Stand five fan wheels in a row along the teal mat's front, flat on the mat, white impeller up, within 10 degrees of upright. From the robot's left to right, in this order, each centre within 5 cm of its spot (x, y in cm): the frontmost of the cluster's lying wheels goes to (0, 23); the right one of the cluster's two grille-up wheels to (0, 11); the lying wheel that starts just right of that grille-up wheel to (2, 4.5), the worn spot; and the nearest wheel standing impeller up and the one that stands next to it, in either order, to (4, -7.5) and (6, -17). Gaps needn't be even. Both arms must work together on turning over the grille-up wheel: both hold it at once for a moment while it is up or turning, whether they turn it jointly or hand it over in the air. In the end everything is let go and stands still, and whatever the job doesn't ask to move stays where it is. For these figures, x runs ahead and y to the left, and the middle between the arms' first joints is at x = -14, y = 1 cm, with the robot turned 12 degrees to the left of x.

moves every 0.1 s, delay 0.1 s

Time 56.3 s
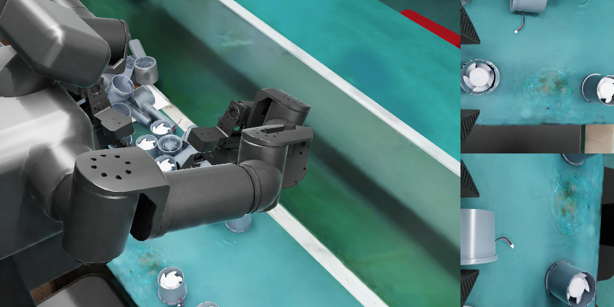C546 R479778473457587474438493578080e512690419 L440756466516597481424500436073e389677543

R498499501
R498499501
hold
hold
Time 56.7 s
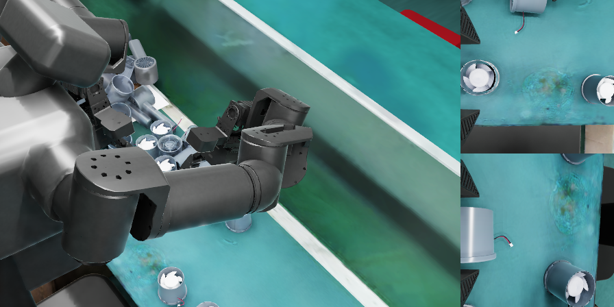C546 R478778473457587474437493578080e512690419 L440756466516597481424500436073e389677543

hold
hold
R500500500500500500462 L506497500501499495506
R500500500500500500462 L511494500502499490506
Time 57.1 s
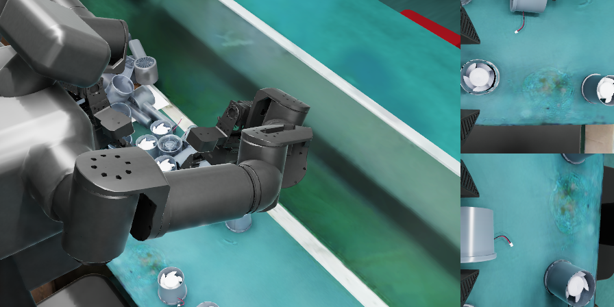C546 R478778473457587474437493578073e512690419 L441756467519596482424503435074e388677543

R500500500500500500470 L515491499503499485505
R500500500500500500488 L518490498503499483500
R500485500500500500487 L517489497503499483500
R500470500500500500487 L516489497503499483500
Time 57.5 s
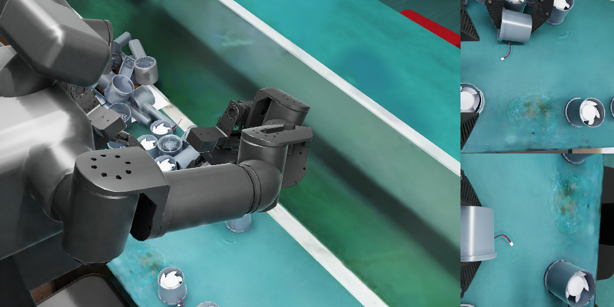C546 R478776473457586474438493578056e513689418 L449751467542590488429524434079e384678543

R502474501 L508494496501500490500
R502474500499502501490 L507495496501500491500
R501469498496505503490 L515492498503499486500
R502476500498504502490 L507495497501499491500
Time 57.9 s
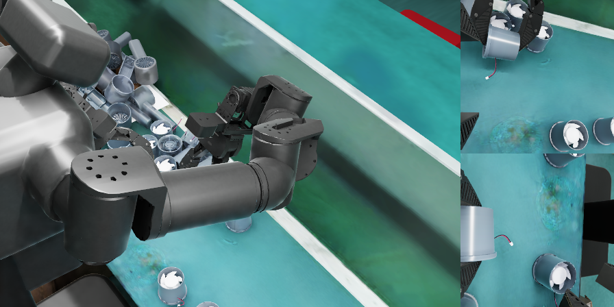C546 R478764473454585473441493580056e517684415 L455747468559580493436541435079e381680543

R502487500497506502490 L506496496501500491500
R500491497494510505490 L515492499503499485500
R501493496493512506490 L514492495503499484500
R502495497493512506490 L514492496503500484500
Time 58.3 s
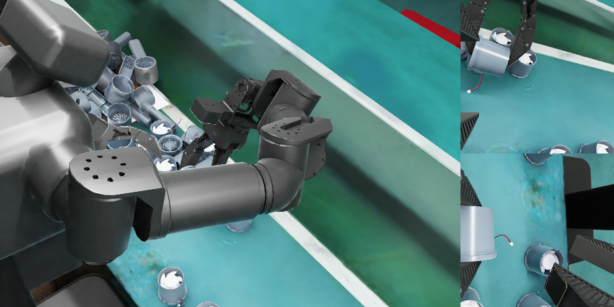C546 R478759473445579474454497589056e520682412 L463743467576565498450558436079e381681542

R500496497492511506490 L513493497504500484500e509501500
R500496497492512507490 L514494498504499484500
R501496497493512507490 L511496496502499487500
R501496496493512506490e505497491 L509498497502500490500
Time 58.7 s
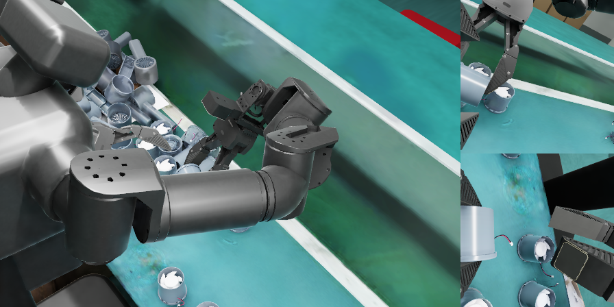C546 R478757472435572476468502595056e522683409 L469739467588547503464571439079e384681542

R500496497492512506490e505495492 L504500498501500495500
R502496496492512506490 L500503499
R502496497492512506490 L499502499
R501496497493512506490 L500502499e508496501
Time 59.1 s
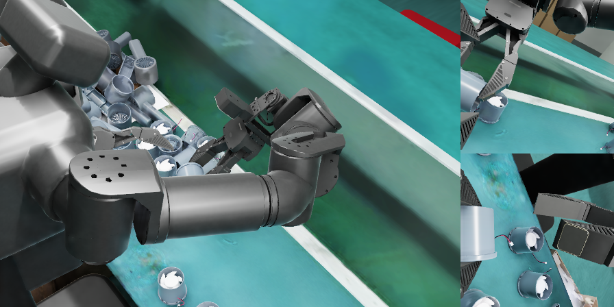C546 R478755472425563481484511598056e524682405 L470739467590543503468573440079e385683542

R499497497493512506490 Le509495501
R500497496492512507490
R500496496492512507490
R500497497493512507490
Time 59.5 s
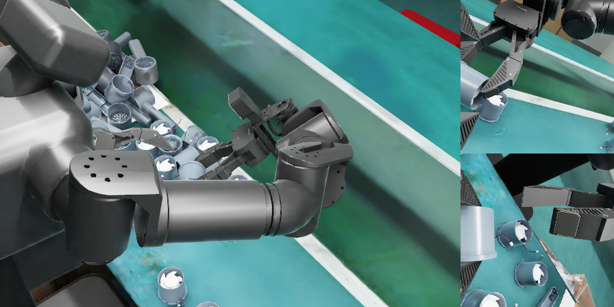C546 R478753471417555489500521598056e526682399 L470739467590543503467573440079e387682542

R500496497493512506490
R500496496492512506490
R500496496493511507490 Le508494501
R501496497493512507490 Le509493501
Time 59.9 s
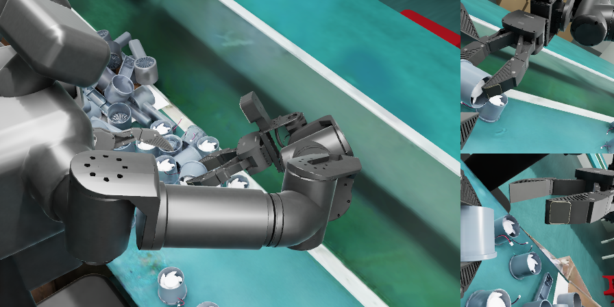C546 R478751471411546498514532594056e528682393 L470739466590543503467572439079e387682542

R500496497492512507490
R500495497492512506490
R500496497493512506490
R501495497493512507490
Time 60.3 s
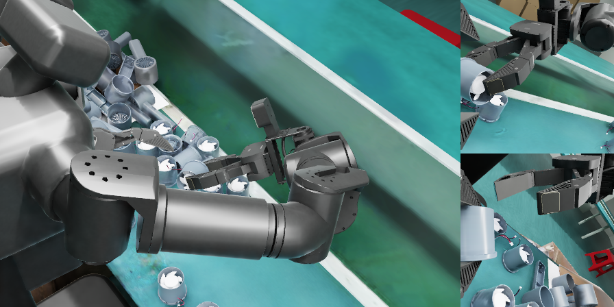C546 R478749470408539510527544586056e529682387 L470739467590543503467573440079e389681542

R501496497493512507490
R500496497493512507490 Le508493501
R500495497493512506490 Le509493501
R500495498493512506490
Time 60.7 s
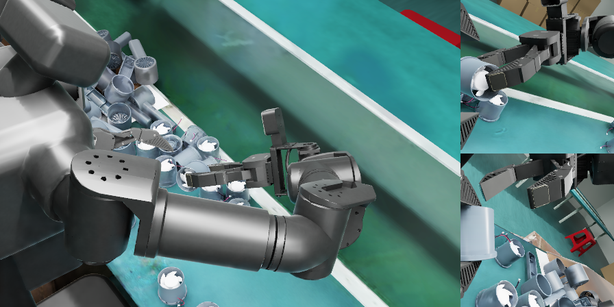C546 R479748469408532522537555574056e530681380 L470739467590543503467573440079e390680543

R500494498493511507490
R500494497493511507490
R500496498494510506490
R500496498495509505490
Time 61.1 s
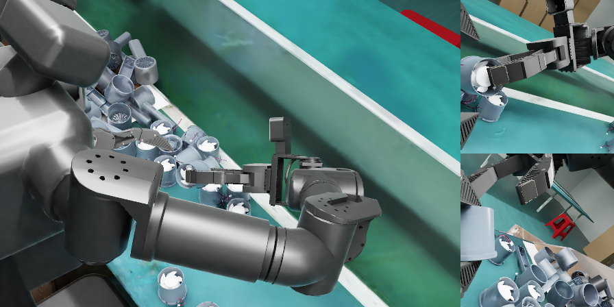C546 R479746469410527534543566562056e530680373 L470739467590543503467573440079e391679543

R500498499497505503490 Le506495500
Le506495500
hold
hold
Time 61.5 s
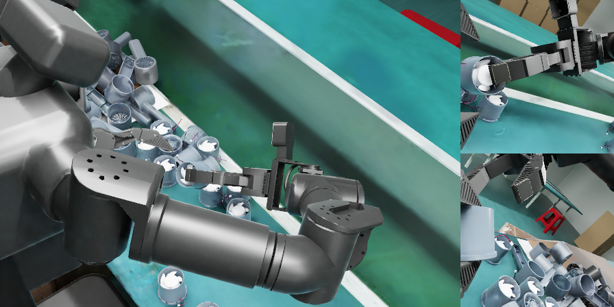C546 R479746469411526537544568558056e530680371 L470739467590543503467573440079e393678543

hold
L511504500
L520508500
L518505500
L514505500
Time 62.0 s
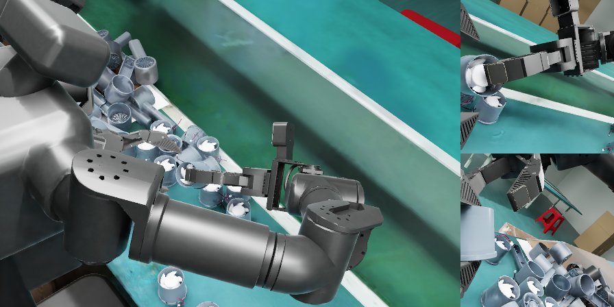C546 R479745469411526537544568558056e530680371 L475741467590543503467573440079e396679542

L513506499
L513506500
L510505499
L508503499
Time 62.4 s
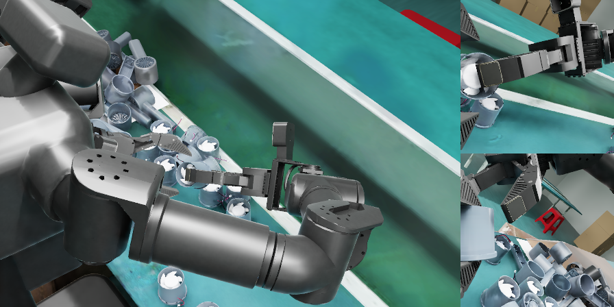C546 R479745469411526537544568558056e530680371 L480743467590543503468573440079e400679542

L507503499
L507503499
L507503499
L507503499
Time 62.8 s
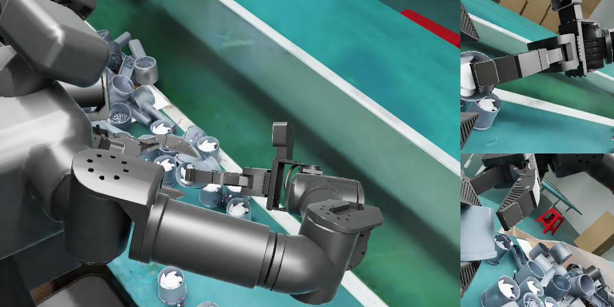C546 R479745469411526537544568558056e530680371 L483745467590543503467573440079e402680541

L504502500e507496499
Le505496500
hold
hold
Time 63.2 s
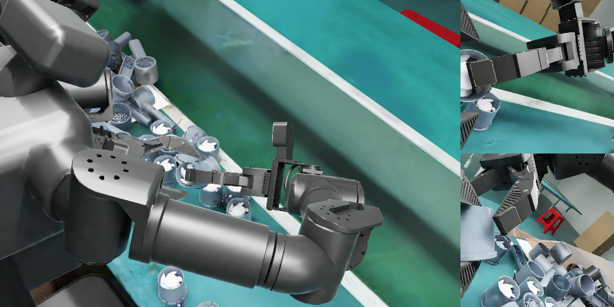C546 R479745469411526537544568558056e530680371 L484745467590543503467573440079e403679541

hold
L500500500500500500461
L500500499500500500461
L500500500500500500467
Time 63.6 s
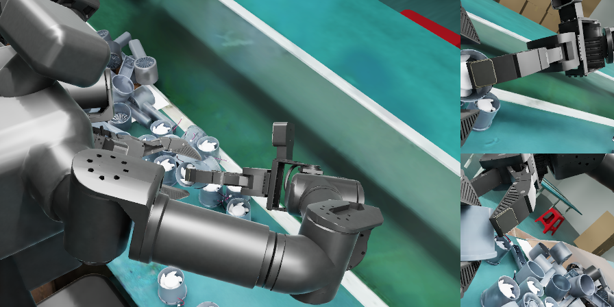C546 R479746469411526537544568558056e530680371 L484745467590543503468573440054e403679541

L500500500500500500485
L500500500500500500487
L500500500500500500486
L500500500500500500486
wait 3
R500499500500500500525
R500499500500500500525
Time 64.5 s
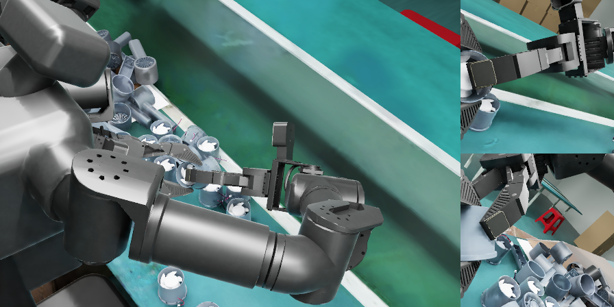C546 R479745469411526537544568558058e530680371 L484745467590543503467573440054e404679541

R500500499500500500521
R501500499500500499509
R503500498
R506500497
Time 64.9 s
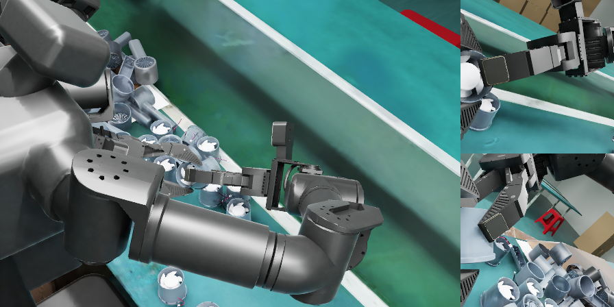C546 R479745469411526537544568558080e530680370 L484745467590543503467573440054e403679541

R509499496 L488497498499501501490
R510498496 L476494495497502503490
R511498495 L474501489493504508490
R511498495 L480507485490506511490
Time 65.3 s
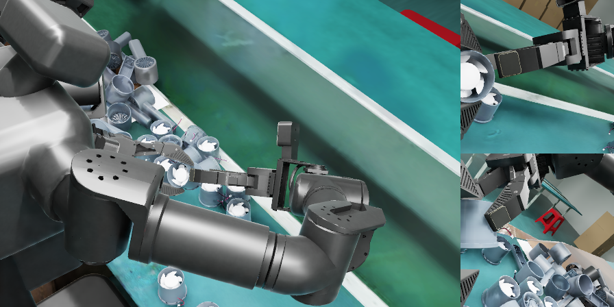C546 R482744467411526537544568559080e530679370 L477745464588548498461567437054e398677542

R513498494 L484510485489506512490
R513498494 L484511485488506513490
R515498493 L485512484488506513490
R515497493 L486513486489505513490e491492502
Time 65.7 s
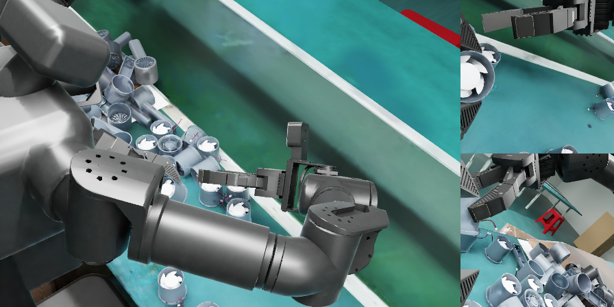C546 R487742465411526537544568559080e530678368 L470750456576561479444547432054e392673544

R515497493 L486514485489506513490
R515497493 L486513485489506513490
R513498494 L486514486489505513490
R510499495 L486514485488506513490
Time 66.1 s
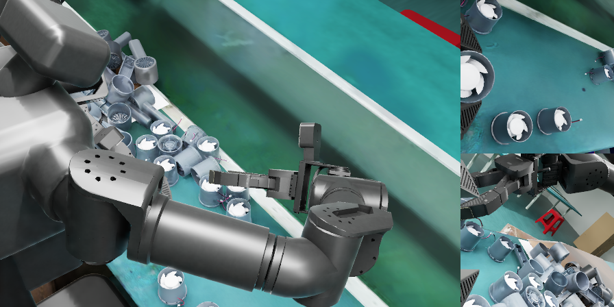C546 R493741463411526537544568559080e531677367 L463756448559570459429519432054e390672544

R506500496 L487522487489505512490
R504501497 L490529490492504511490
R503501498 L491525492495503508490
R502501498 L496520496497501503490e502514497
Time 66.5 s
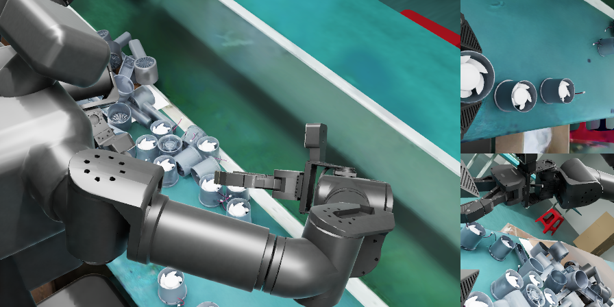C546 R494740463411526537544568559080e531676367 L459764444548571449425504434054e391675543

R501501498 L498519498e500515497
R501501498 L498519499499500502490
R500501499 L499515498
R500502499 L500511498
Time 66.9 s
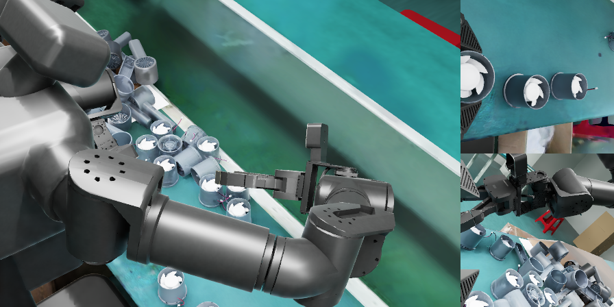C546 R495740462411526537544568559080e531676367 L458771443546572448424501435054e393679543

L500508499
L500507499
L499508499499501501490
L499508498
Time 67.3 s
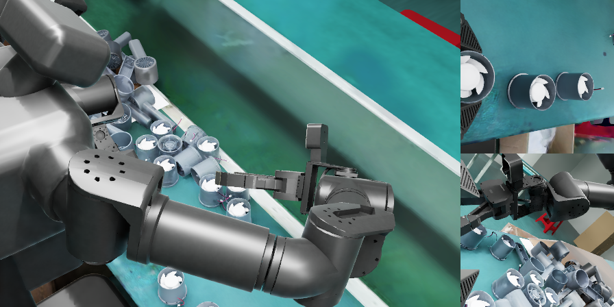C546 R495741462411526537544568558080e531676367 L458774443546571447424501435054e394681542

L499508499
L499505498
L499502499
Le496503500
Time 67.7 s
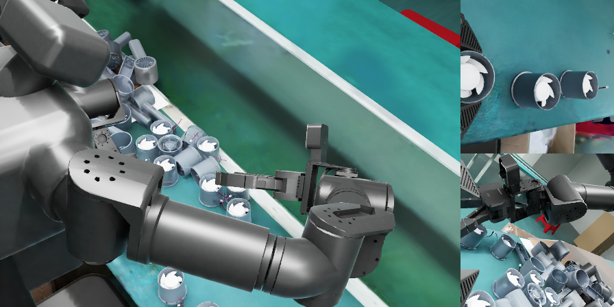C546 R495741462411526537545568558080e531676367 L458776443546571447424500435054e395682542

hold
hold
hold
hold
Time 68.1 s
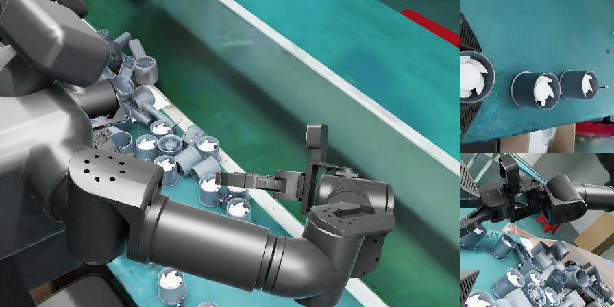C546 R495741462411527537545568558080e531676367 L458776443546571447424501435054e394683542

L500500500500500500522
L500500500500500500522
L500500500500500500519
L500500500500500500509
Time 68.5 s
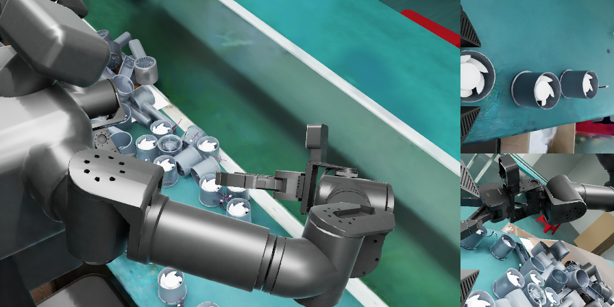C546 R495741462411526537545568558080e531676367 L458777443546571447424500435073e393682542

L498488503
L497476505
L496463507
L495458508
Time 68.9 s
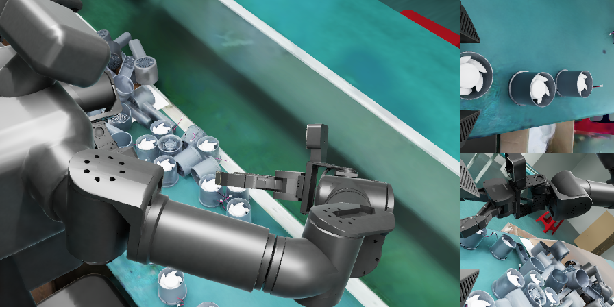C546 R495741462411526537545568558080e531676367 L456769445545572447424500435075e388678543

L496460507
L497466506e470487501
L499481504e480495500
L502492501
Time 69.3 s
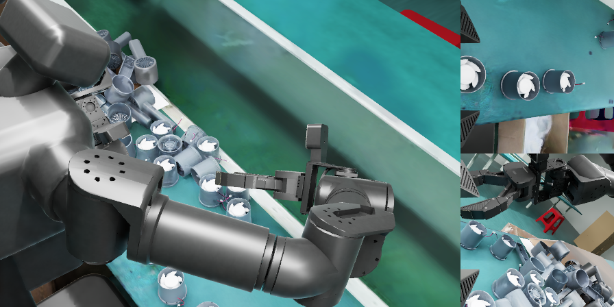C546 R495741462411526537545568558080e531676367 L454756447545571447424500435075e380672544

hold
hold
hold
hold
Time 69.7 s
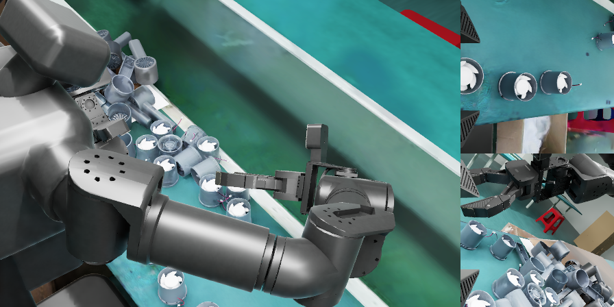C546 R495741462411526537545568558080e531676367 L454756447545571447424500435075e378672544

hold
hold
hold
hold
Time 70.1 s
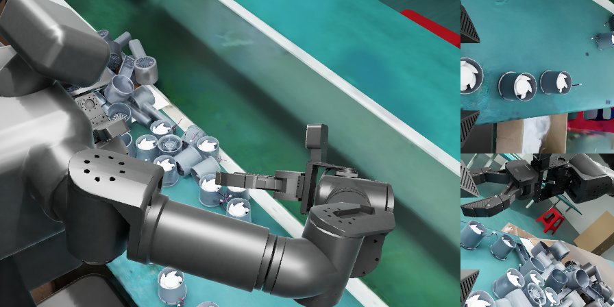C546 R495741462411526537545568558080e531676367 L455756447545571447424500435075e378672544

hold
hold
hold
hold
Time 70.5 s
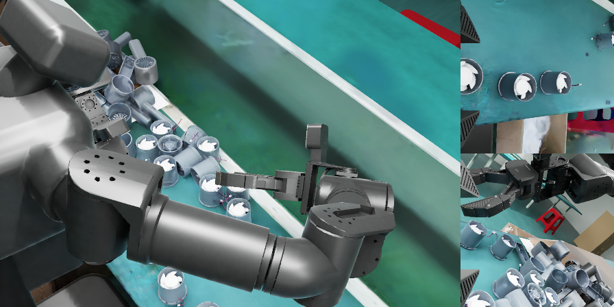C546 R495741462411526537545568558080e531676367 L455756447545571447424500435075e378672544

done
